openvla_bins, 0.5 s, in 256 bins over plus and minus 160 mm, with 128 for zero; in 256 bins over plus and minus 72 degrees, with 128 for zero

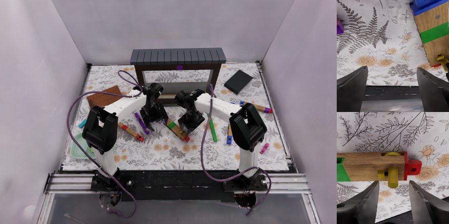R 88 92 981, 3 50 86, 68 62 -39, 39. L -47 69 977, 20 50 85, 91 -41 3, 65. Camera 949, -2 -51 -86

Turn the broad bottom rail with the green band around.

165 121 114 138 117 117 109 163 113 146 125 109 112 180
